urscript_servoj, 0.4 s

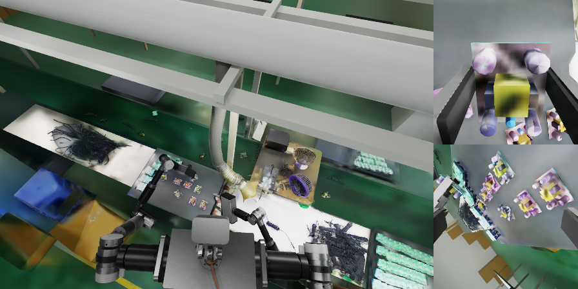R joints 102 -86 -119 -118 27 72 102, 358 9 183, 51 66 -56, -66 -12 -74, 73. L joints -117 -86 120 -104 -41 102 -20, 523 164 155, 6 -49 -87, -45 -79 42, 41. Camera -94 -28 1434, 57 3 -82, 5 -100 0
servoj([1.7879, -1.5004, -2.0824, -2.0539, 0.4722, 1.2524, 1.7734]) # right
rq_move(29) # right
servoj([-2.0358, -1.5011, 2.0966, -1.8131, -0.7126, 1.7766, -0.3528]) # left
rq_move(127) # left

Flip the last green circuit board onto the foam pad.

servoj([1.7927, -1.4524, -2.0621, -2.0381, 0.5653, 1.2369, 1.7094]) # right
rq_move(31) # right
servoj([-2.2743, -1.5999, 2.3147, -1.4403, -0.5193, 1.9041, -0.4967]) # left
rq_move(160) # left
